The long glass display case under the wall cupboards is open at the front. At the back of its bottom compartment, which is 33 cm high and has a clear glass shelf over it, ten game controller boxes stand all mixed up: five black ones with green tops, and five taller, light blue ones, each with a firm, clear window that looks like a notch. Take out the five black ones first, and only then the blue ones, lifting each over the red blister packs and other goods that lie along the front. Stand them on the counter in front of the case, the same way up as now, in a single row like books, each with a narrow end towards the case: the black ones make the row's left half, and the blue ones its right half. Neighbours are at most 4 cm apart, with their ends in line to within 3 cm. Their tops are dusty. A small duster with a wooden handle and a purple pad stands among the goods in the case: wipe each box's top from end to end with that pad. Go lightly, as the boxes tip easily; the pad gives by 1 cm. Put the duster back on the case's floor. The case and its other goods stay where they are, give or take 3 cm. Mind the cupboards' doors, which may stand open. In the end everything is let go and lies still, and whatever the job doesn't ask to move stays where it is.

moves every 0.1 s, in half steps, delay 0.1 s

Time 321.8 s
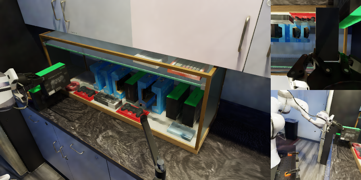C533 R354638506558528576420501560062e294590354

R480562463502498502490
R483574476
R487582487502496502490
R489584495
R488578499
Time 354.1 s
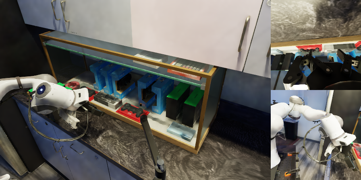C533 R444666453545575548427499569084e309600380

R686504501498488498500
R689504499503488495500
R692506494510488492500
R691512489512488490500
R692520486515490489500
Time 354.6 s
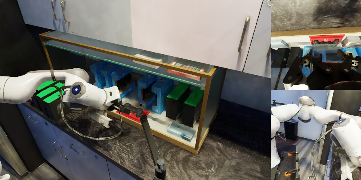C533 R479664452544572553423500564084e336600398

R693524482517490487500
R684526482518492485500
R677528480520494484500
R655528486518496482500
R636526487518498482500
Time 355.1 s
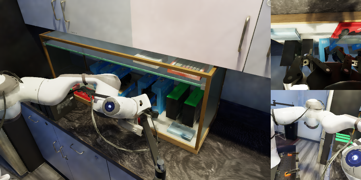C533 R512666448547560564420498560084e365606404

R608524492514498485500
R588522493511500486500e587508487
R558516497506500491500e560496487
R535510498503500495500
R521502497
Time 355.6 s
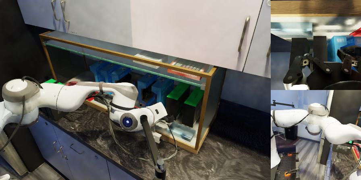C533 R529670447550551570419500559084e380611404

R513498495
R512500492
R512500490
R512500490
R510498494
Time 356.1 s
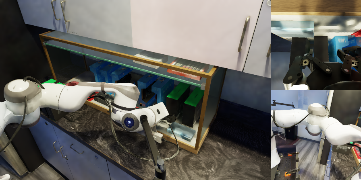C533 R530670447551551570419501558084e382611403

R505494497
R502492500
R500494502
hold
R498504500
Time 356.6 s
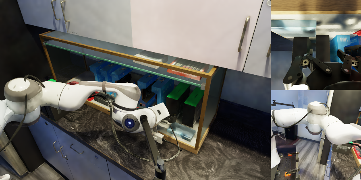C533 R531669447552549570420500559084e383609403

R498506498
R499506496
R499504496
R499504496
R498504498
R498504498
R498504498
R508498508
R516492520500500498500
R527486535
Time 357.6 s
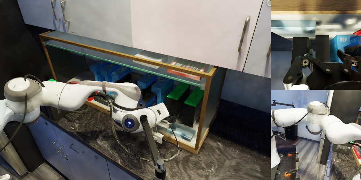C533 R531669447552549570420500559084e384609402

R537482547e540500488
R542484552504500499500e546502486
R545486555
R540486552
R537488547
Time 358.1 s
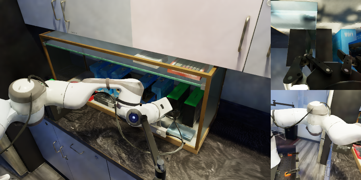C533 R537666454553547571419502559084e388609401

R528492539
R523500534503502503500e534502487
R516506528e529502490
R513510525
R508506520
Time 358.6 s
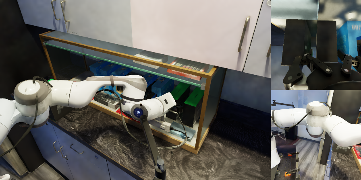C533 R542663460553546571419502559084e394610399

R505504513
R502506509
R498508508
R498508508
R496508507
